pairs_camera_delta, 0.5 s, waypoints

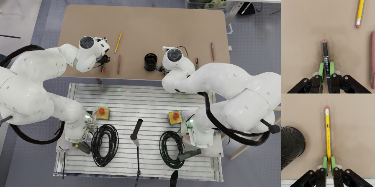R 162 -146 1199, 1 11 99, 100 3 -1, 6. L -255 -209 1220, 1 11 99, 100 4 -2, 10. Camera 1116, 0 -31 -95

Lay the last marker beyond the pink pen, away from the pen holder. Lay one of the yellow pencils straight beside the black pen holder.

R: position x=+0 y=+1 z=+8 rotation rx=+0.1 ry=+0.2 rz=+0.4 grip=+21 | L: position x=+1 y=+3 z=+10 rotation rx=+0.0 ry=-0.1 rz=+0.0 grip=+17
